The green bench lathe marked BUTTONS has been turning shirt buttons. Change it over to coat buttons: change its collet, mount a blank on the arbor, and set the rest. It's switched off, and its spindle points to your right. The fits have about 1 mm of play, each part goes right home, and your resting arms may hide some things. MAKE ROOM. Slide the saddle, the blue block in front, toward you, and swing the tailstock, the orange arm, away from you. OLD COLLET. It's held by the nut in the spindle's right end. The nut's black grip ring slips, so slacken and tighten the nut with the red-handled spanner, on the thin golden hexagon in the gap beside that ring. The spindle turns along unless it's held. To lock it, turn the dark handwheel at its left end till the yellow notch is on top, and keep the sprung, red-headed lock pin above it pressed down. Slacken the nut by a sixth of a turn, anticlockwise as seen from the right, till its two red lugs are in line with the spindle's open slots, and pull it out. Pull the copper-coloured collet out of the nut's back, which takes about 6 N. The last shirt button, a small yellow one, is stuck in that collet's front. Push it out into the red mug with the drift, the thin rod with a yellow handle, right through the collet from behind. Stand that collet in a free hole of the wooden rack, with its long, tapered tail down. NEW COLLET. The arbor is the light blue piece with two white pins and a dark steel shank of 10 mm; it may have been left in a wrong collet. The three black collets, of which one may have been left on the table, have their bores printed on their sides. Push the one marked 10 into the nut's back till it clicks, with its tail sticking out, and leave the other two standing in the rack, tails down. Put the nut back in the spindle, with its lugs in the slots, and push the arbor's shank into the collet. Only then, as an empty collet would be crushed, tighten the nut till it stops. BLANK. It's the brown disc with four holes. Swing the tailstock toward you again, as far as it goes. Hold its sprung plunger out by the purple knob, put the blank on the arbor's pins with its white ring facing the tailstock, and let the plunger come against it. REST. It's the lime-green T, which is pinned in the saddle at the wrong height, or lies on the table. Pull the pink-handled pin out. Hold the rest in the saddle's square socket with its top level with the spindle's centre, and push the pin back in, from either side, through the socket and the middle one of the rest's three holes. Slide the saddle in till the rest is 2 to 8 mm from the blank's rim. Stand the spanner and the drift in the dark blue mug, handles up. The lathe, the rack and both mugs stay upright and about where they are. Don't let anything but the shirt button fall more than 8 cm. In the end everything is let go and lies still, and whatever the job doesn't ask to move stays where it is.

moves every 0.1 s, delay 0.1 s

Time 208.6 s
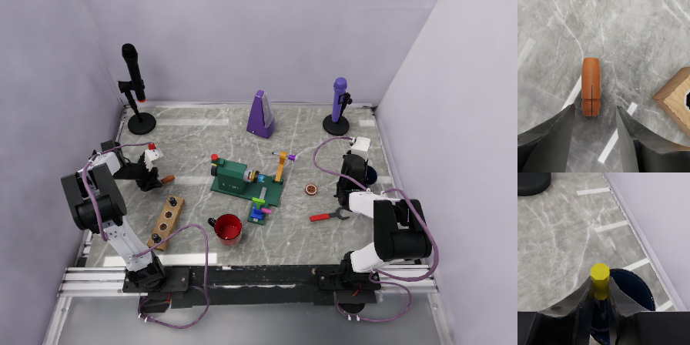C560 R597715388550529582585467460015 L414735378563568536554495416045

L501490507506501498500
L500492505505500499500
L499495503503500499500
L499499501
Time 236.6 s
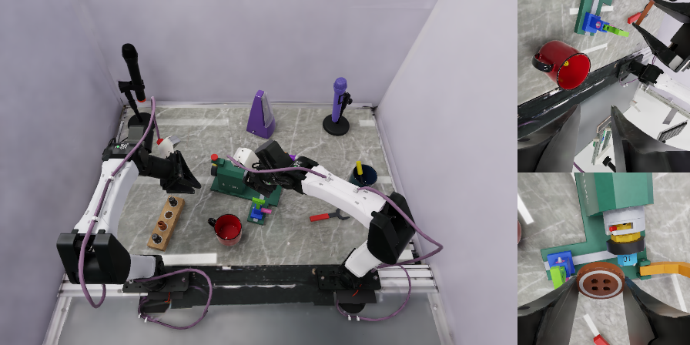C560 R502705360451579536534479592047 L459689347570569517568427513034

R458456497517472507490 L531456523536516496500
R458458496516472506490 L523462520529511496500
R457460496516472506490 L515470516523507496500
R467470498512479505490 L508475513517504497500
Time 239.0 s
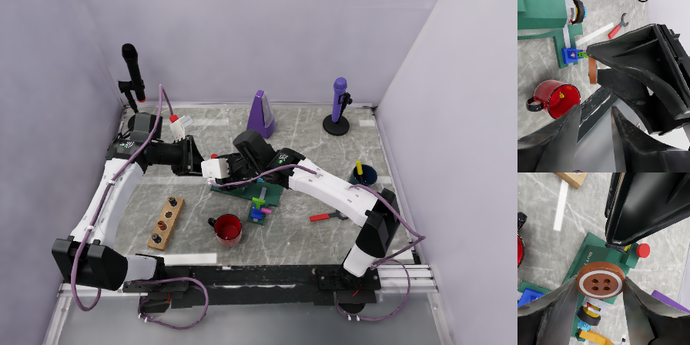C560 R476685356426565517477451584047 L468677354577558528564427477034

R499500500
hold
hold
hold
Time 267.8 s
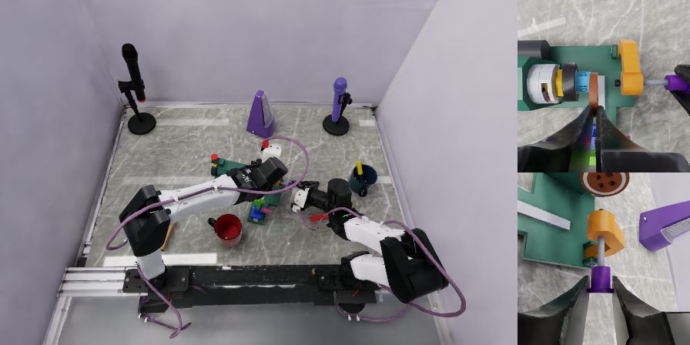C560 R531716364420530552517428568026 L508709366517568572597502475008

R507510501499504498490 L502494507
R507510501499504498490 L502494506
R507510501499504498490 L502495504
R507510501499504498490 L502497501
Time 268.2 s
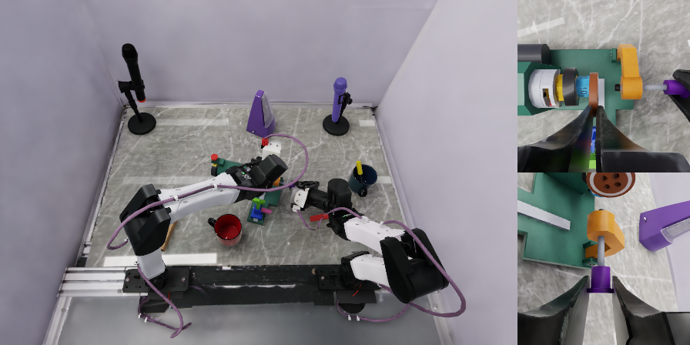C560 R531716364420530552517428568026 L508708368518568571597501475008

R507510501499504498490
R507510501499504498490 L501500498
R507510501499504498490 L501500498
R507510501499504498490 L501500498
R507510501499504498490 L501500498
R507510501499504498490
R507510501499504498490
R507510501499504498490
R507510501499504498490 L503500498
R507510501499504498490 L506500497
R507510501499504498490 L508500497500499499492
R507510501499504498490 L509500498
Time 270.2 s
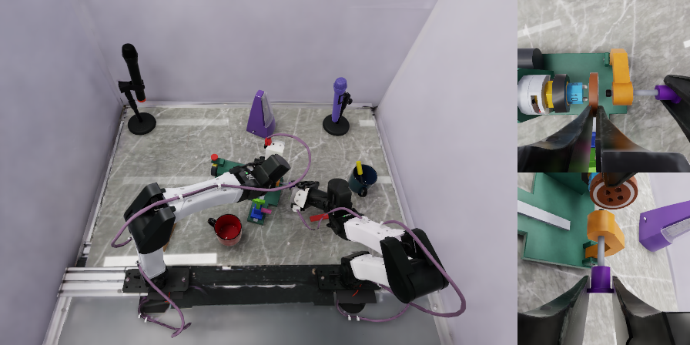C560 R531716364420530552517428568026 L511709368519567572597499475008

R507510501499504498490 L499518502502498500492
R507510501499504498490 L499518502
R507510501499504498490 L497515501
R507510501499504498490 L496511502
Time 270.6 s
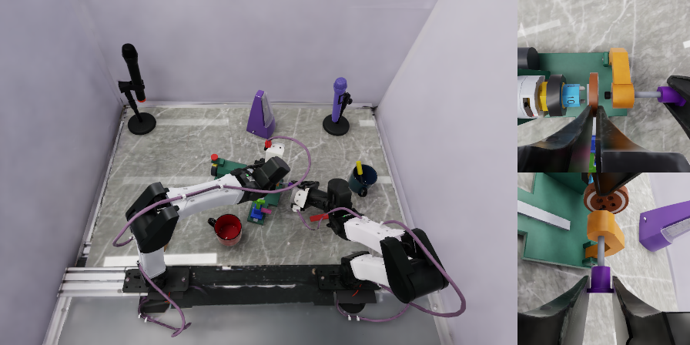C560 R531716364420530552517428568026 L511712369520567572597499475008

R507510501499504498490 L494509502
R507510501499504498490 L494507502
R507510501499504498490 L494507500
R507510501499504498490 L495506500
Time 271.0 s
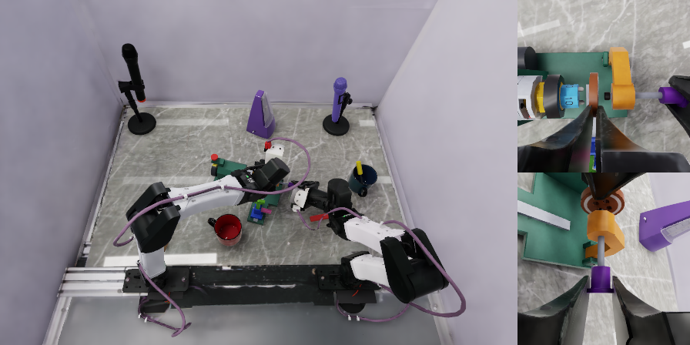C560 R531716364420530552517428568026 L511713369520567572597499475008

R507510501499504498490 L495505501
R507510501499504498490 L495504501
R507510501499504498490 L495504501
R507510501499504498490 L495503501
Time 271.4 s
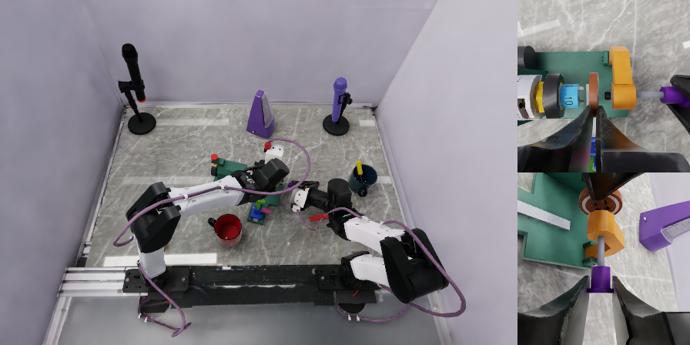C560 R531716364420530552517428568026 L511714368520567572597499475008

R507510501499504498490 L497500502
R507510501499504498490 L498497502
R507510501499504498490 L499497502
R507510501499504498490 L499498501
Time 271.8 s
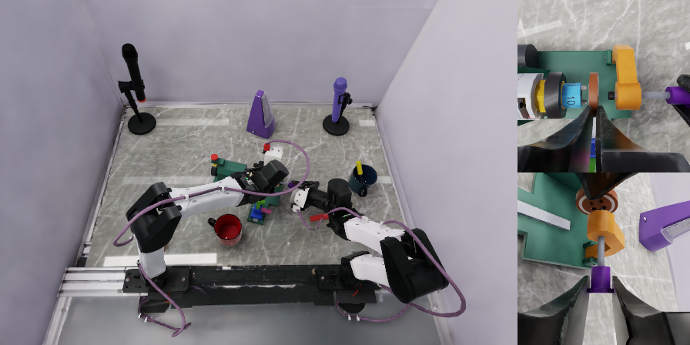C560 R531716364420530552517428568026 L510715369519566573597500475008

R507510501499504498490 L499498500
R507510501499504498490 L499498500
R507510501499504498490
R507510501499504498490
R507510501499504498490
R507510501499504498490
R507510501499504498490
R507510501499504498490
R507510501499504498490
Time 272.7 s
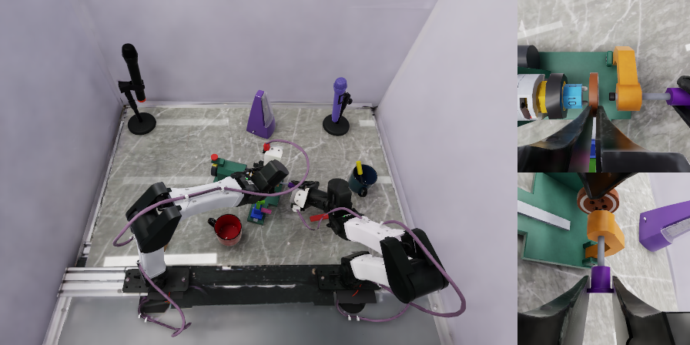C560 R531716364420530552517428568026 L510715369518566573597500476008

R507510501499504498490
R507510501499504498490
R507510501499504498490
R507510501499504498490
R507510501499504498490 L498501500
R507510501499504498490 L498501500
R507510501499504498490 L497501500
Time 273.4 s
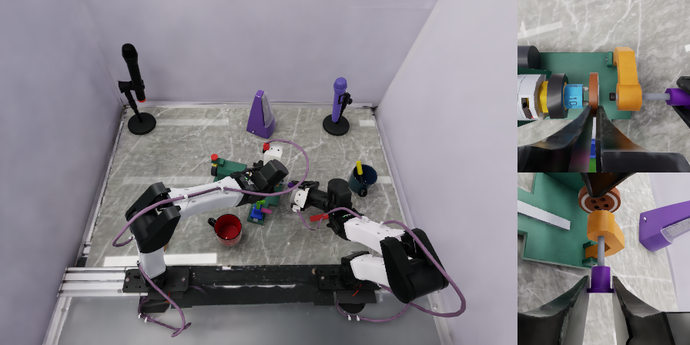C560 R531716364420530552517428568026 L510715369518566573597500476008

R507510501499504498490 L498500500
R507510501499504498490 L498500500
R507510501499504498490 L498501500
R507510501499504498490 L498502500
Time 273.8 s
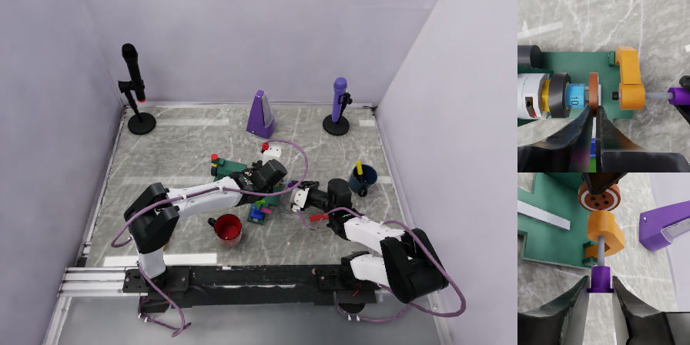C560 R531716364420530552517428568026 L509714369518565573597499476008

R507510501499504498490 L497502501
R507510501499504498490 L497503501
R507510501499504498490 L496503501
R507510501499504498490 L495503501
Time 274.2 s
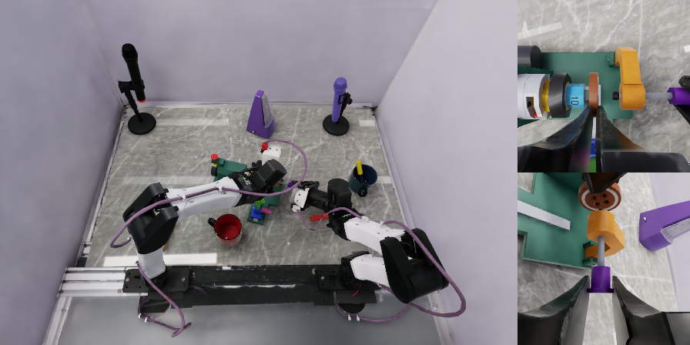C560 R531716364420530552517428568026 L509714369519565573597499476008

R507510501499504498490 L495503501
R507510501499504498490 L496503501
R507510501499504498490 L496503501
R507510501499504498490 L496503501
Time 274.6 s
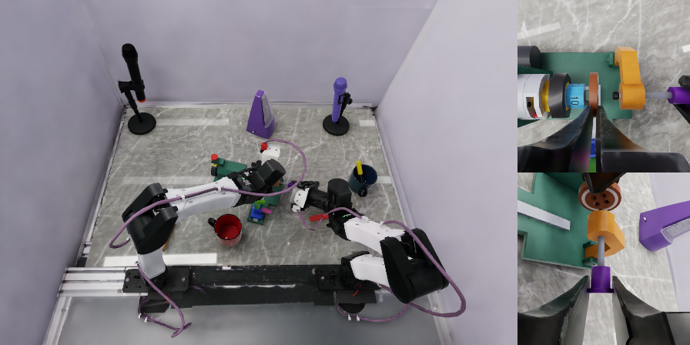C560 R531716364420530552517428568026 L509714369520565573597498475008

R507510501499504498490 L496503501
R507510501499504498490 L496503501
R507510501499504498490 L496503500
R507510501499504498490 L496503500
R507510501499504498490 L496502500
R507510501499504498490 L496502500
R507510501499504498490 L496502500
R507510501499504498490 L496502500
R507510501499504498490 L496502500
R507510501499504498490 L496502500
R507510501499504498490 L496502500
R507510501499504498490 L496502500
R507510501499504498490 L497502500
R507510501499504498490 L497502500
R507510501499504498490 L497502500
R507510501499504498490 L497502500
R507510501499504498490 L497502500
R507510501499504498490 L497502500
R507510501499504498490 L497502500
R507510501499504498490 L497502500
R507510501499504498490 L497502500
R507510501499504498490 L498502500
R507510501499504498490 L499502499
R507510501499504498490 L500502499
R507510501499504498490 L501502499
R507510501499504498490 L501502499
R507510501499504498490 L501502499
R507510501499504498490 L501502499
R507510501499504498490 L501502499
R507510501499504498490 L501502499
R507510501499504498490 L501502499
R507510501499504498490 L501502499
R507510501499504498490 L501502499
R507510501499504498490 L501502499
R507510501499504498490 L501502499
R507510501499504498490 L503502498
R507510501499504498490 L504502498
R507510501499504498490 L506502497499499502493
R507510501499504498490 L507502497
R507510501499504498490 L507502497
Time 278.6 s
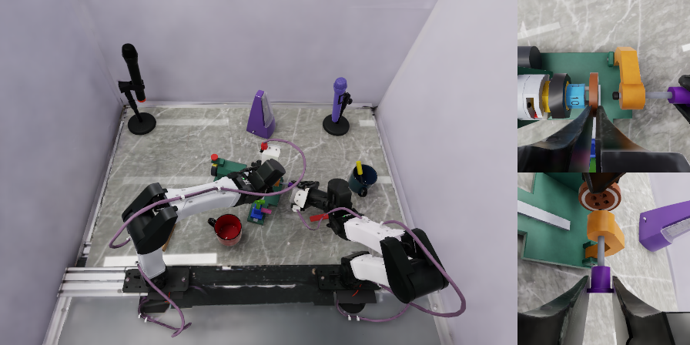C560 R531716364420530552517428568026 L509714369520565573597498475008

R507510501499504498490 L507502497
R507510501499504498490 L506502497
R507510501499504498490 L505502498
R507510501499504498490 L505502498
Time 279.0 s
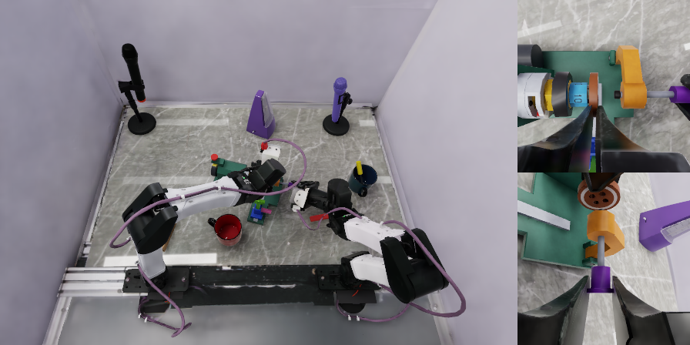C560 R531716364420530552517428568026 L508714369518566572597500476008

R507510501499504498490 L506502499
R507510501499504498490 L506502499
R507510501499504498490 L505502499
R507510501499504498490 L505502499
R507510501499504498490 L505502499
R507510501499504498490 L505502499
R507510501499504498490 L505502499
R507510501499504498490 L505502499
R507510501498504498490 L505502499
R507510501499504498490 L504502499
R507510501499504498490 L504501499
R507510501499504498490 L504501499
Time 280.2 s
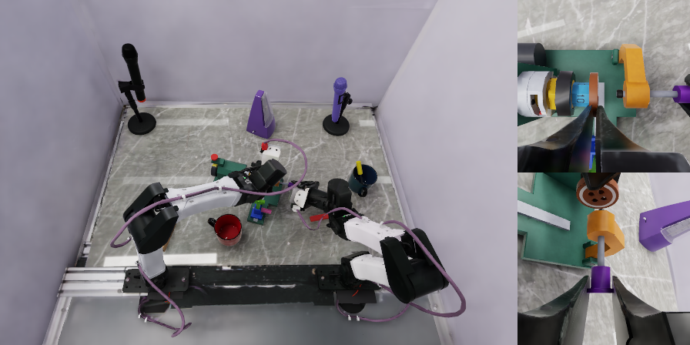C560 R531716364420530552517428568026 L508714369517566573597501477008

R507510501499504498490 L504501499
R507510501499504498490 L503501499
R507510501499504498490 L503501499
R507510501499504498490 L503501499
R507510501499504498490 L503501499
R507510501498504498490 L503501499
R507510501499504498490 L503501499
R507510501499504498490 L502500499
R507510501499504498490 L502500499
R507510501498504498490 L502500499
R507510501499504498490 L502500499
R507510501499504498490 L502500499
R507510501499504498490 L502500499
R507510501499504498490 L502500499
R507510501499504498490 L502500499
R507510501499504498490 L502500499
R507510501499504498490 L502500499
R507510501499504498490 L502500499
R507510501499504498490
R507510501498504498490
R505509501499504499490 L501499500
R502508501499503499490 L500499500
R500507501499503499490 L499498501
R499506502499503500490 L498497501
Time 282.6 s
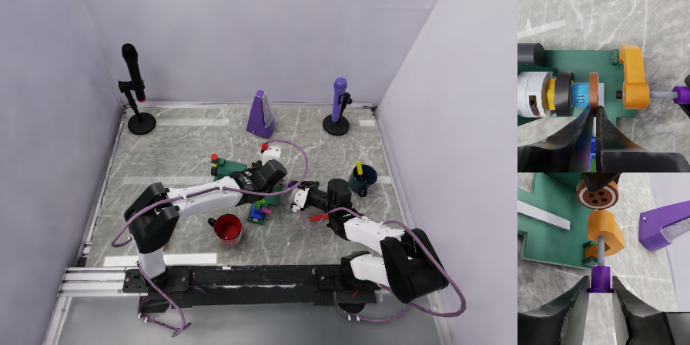C560 R531716364420530552517428567026 L508715369517566573597501477008

R497506503499502500490 L498497501
R495505503 L498497501
R493504503498501501490 L498497501
R492503503498500501490 L498497501
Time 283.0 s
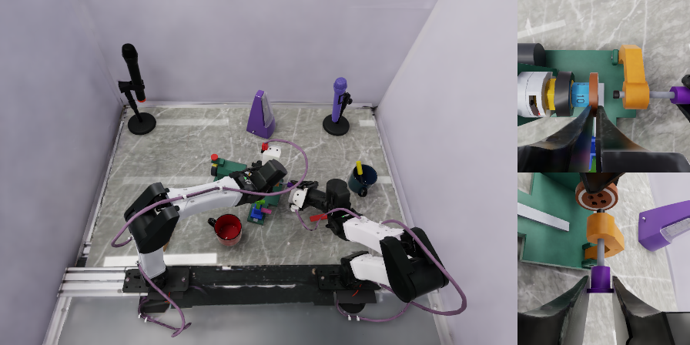C560 R530716364421530553518428567026 L508715369517566573597501477008

R491502503 L498498501
R490501503498498501490 L498497500
R488500503498498502490 L498498500
R487499502498497502490 L498498500
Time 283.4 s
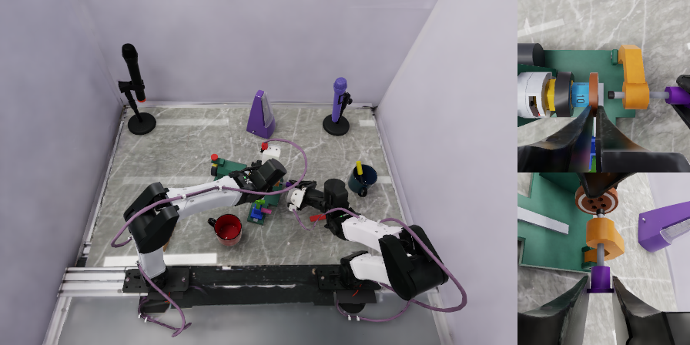C560 R529716365421530553518428567026 L508715369518567572597500476008

R489499502498498502490 L498498500
R491500502498498502490 L499498500
R492500501499498502490 L498498500
R492500501499498502490 L499498500
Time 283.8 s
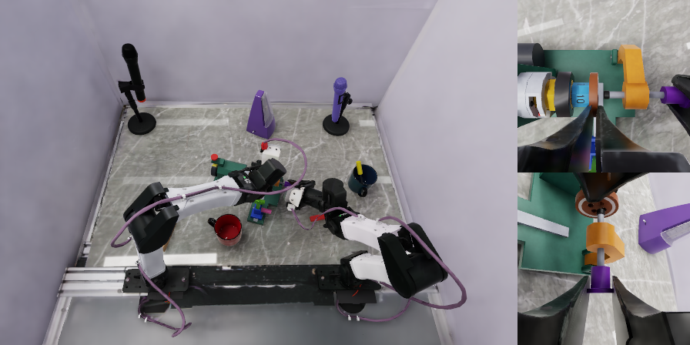C560 R528716365421530553518428567026 L508715369518567572597500476008

R492499501499498502490 L499498500
R493500501498498502490
R494499501
R496500500
R498500500
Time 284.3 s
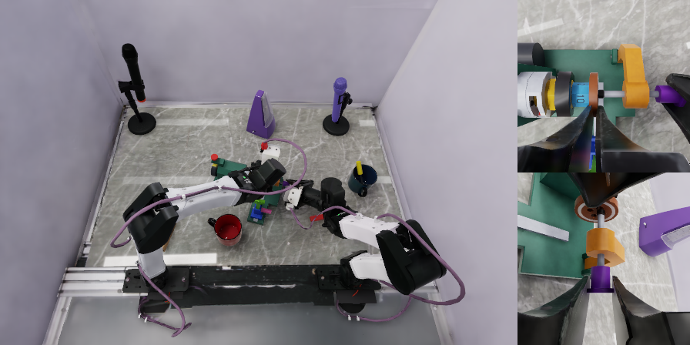C560 R527716365420530552518428568026 L508715369518567572597500476008

hold
hold
hold
R499500500499499501528
R498500500499499501528
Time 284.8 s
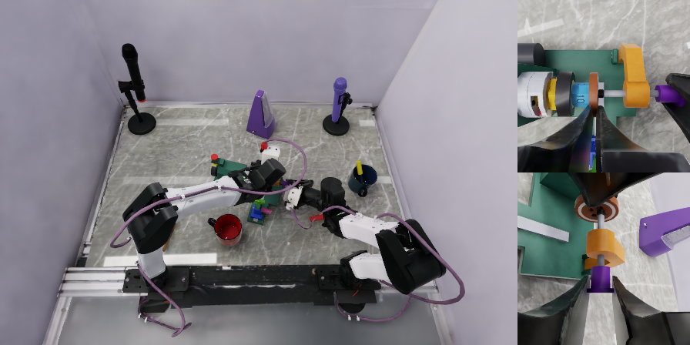C560 R526716365420530552518429568026 L508714369518567572597500476008

R498500500499499501526
R501497502
R502495504503501499500
R503496504503502499500 L500498501
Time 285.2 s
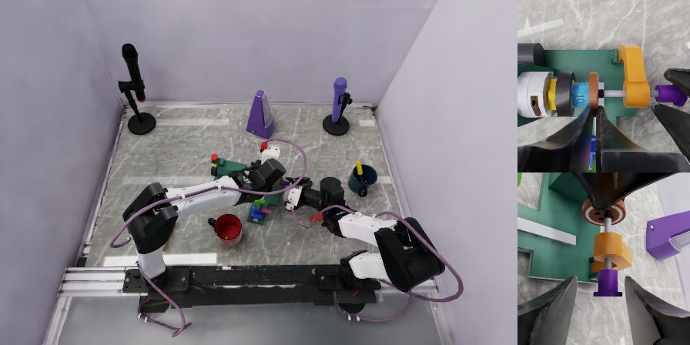C560 R525717364418530549518432571052 L508714369518567572597500476008

R508494500504502499500 L500497501
R513494496503502498500 L500497501
R517494494503502498500 L500497501
R515501493 L500496501
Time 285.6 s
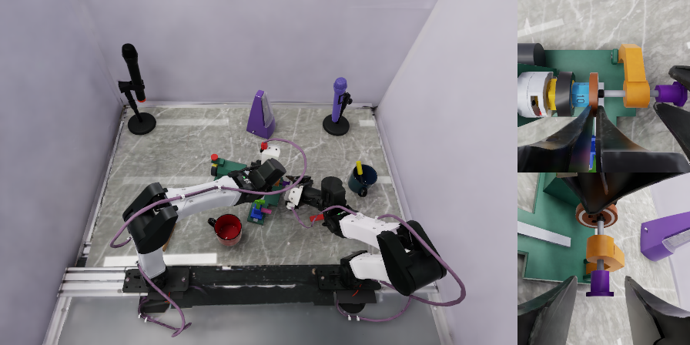C560 R526713365418527551519429568052 L508714369518567572597500476008

R513510490498500497500 L500496501
R512515488497500497500 L500496501
R513514487497500497500 L500496501
R513513487497500497500 L500496501
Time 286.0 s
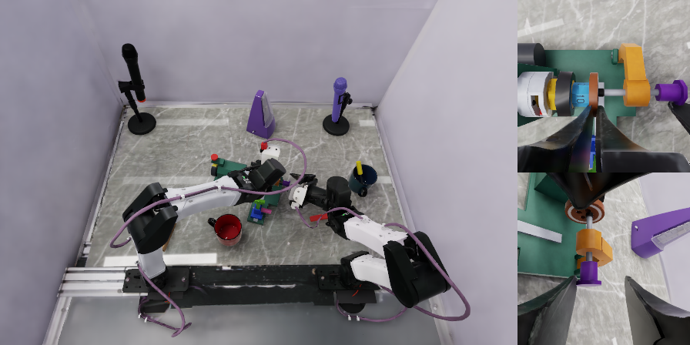C560 R529710364419526552520428566052 L508714369518567572597500476008

R513513487497500497500 L500496501
R512515487496500497500 L500496501
R509518488496500497500 L500496501
R507518489495500497500 L500497501
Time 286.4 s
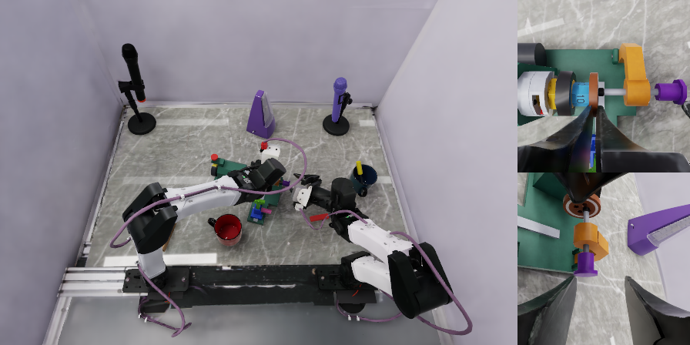C560 R531709363419525553520427565052 L508714369518567572597501476008

R505519490495500497500 L500497502
R505519491495500497500 L501497501
R505517492496500497500 L501498501
R505517492497500497500 L501498501
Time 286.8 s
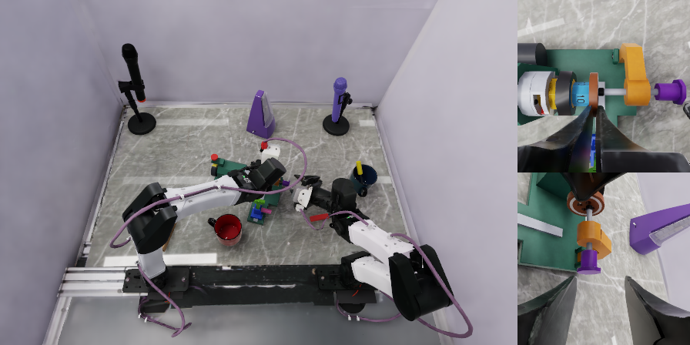C560 R532710362419526553520428566052 L508714369517567572597501476008

R504514493497500498500 L501498501
R503508496 L501498501
R501502499 L501498501
L501498501
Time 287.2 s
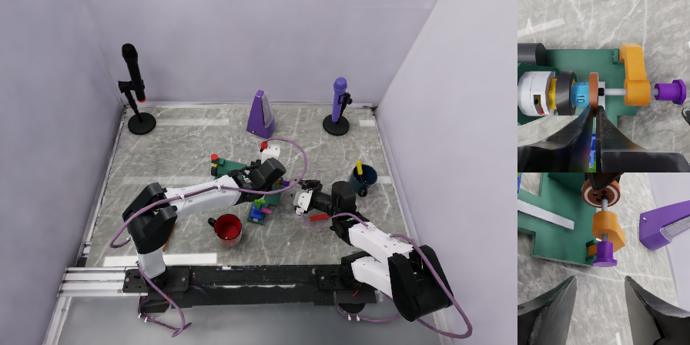C560 R533714361420529552518429568052 L508714369517567572597501476008

L501498501
L501498501
L501498501
L501498501
L501498501
L501499501
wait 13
R506505497496500493500 L500500500
R511510493491500487500 L500501499500500500492
R516513490486501481500 L500501499500500500514
R519513492484502478500 L500501499500500500514
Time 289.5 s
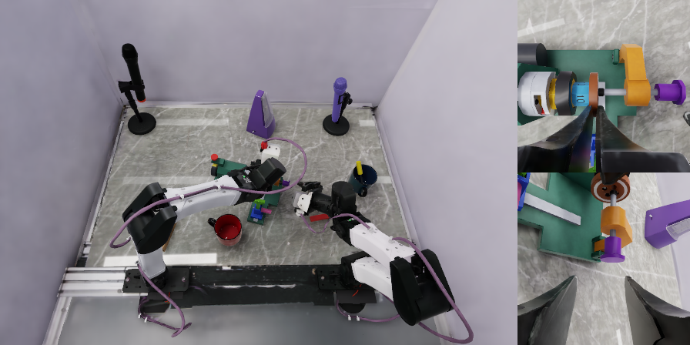C560 R534715359421535550514430571052 L508714369517567572597501476008

R522518491482502476500 L500501499500500500512
R524525486479503474500 L500502498
R526528483478502473495 L500501496
R527527483478502472495 L500500493
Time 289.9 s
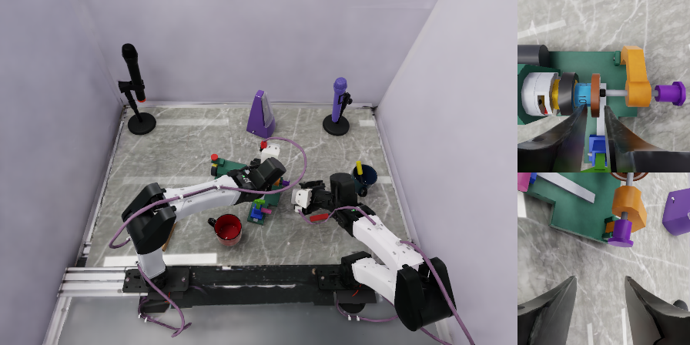C560 R538717358429555545502438578052 L507713369517566573597501477021

R526525482479502472495 L499497490
R525522481480501473500 L498495487
R526520481481501473500 L494490478498501502500
R527518482481501473500 L491486471497502504500
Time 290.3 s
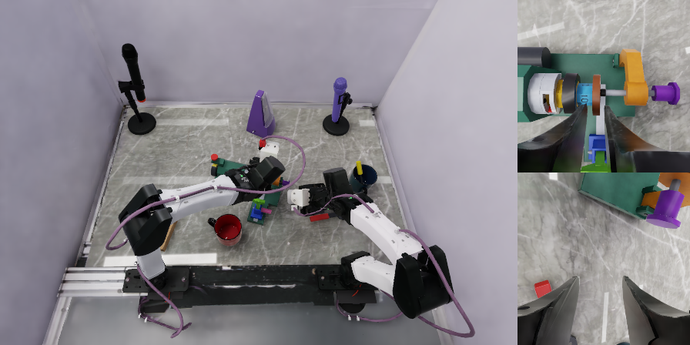C560 R543723354445576534491454588047 L507709369518565574597499477021

R527516482481501473500 L485488476495509508500
R527515482481501473500 L478492486493515511500
R527513481481501473500 L474498498491521515494
R528512481482500472500 L471502504490525517494
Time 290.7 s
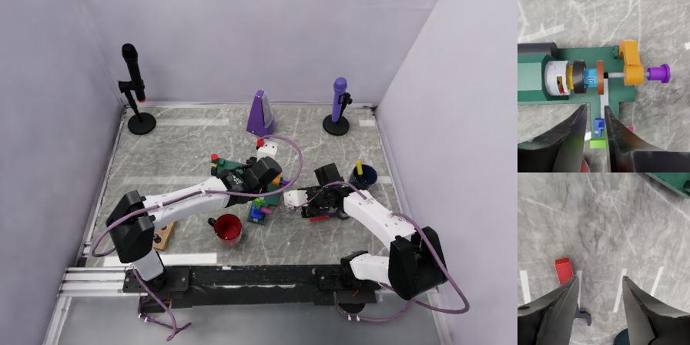C560 R549728351463591520483472594047 L504702364520565573596502471020

R528511481482500472500 L473504505489528518493
R529510481482500472500 L477501503489531517500
R524505485486501479500 L480498502489533516495
R518500488490501485500 L480496502489533515500
